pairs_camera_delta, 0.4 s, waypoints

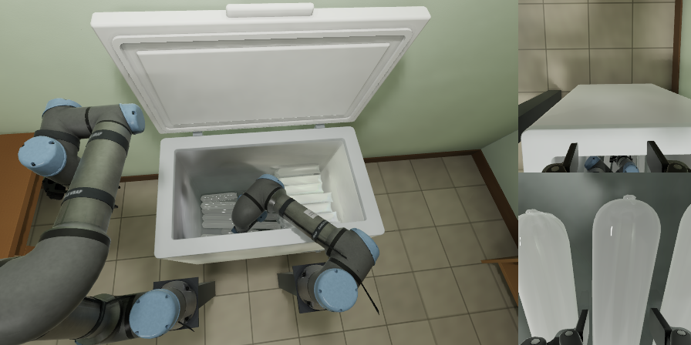R -10 298 1664, 27 44 85, 0 -89 46, 56. L -473 81 784, -5 39 92, -10 -92 38, 64. Camera 1688, 5 -38 -92

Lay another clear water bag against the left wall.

R: position x=-7 y=-11 z=-23 rotation rx=+0.0 ry=+0.0 rz=-0.1 grip=-1 | L: position x=+0 y=+0 z=+0 grip=-1
